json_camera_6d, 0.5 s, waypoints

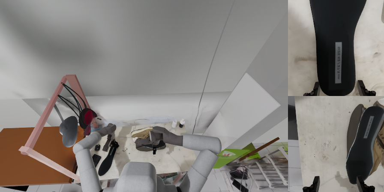R 76 424 975, -1 66 75, -11 -75 66, 69. L -307 513 1212, -3 84 55, -98 -14 17, 70. Camera 1227, -2 -71 -71
{"right": {"position": [0.076, 0.424, 0.975], "rotation": [-0.994, 0.072, -0.082, -0.108, -0.748, 0.655], "gripper": 0.069}, "left": {"position": [-0.307, 0.513, 1.212], "rotation": [-0.216, 0.528, -0.821, -0.976, -0.140, 0.166], "gripper": 0.070}}

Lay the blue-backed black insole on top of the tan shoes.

{"right": {"position": [0.076, 0.424, 0.976], "rotation": [-0.994, 0.071, -0.082, -0.107, -0.748, 0.655], "gripper": 0.070}, "left": {"position": [-0.311, 0.518, 1.206], "rotation": [-0.214, 0.527, -0.822, -0.976, -0.140, 0.164], "gripper": 0.049}}
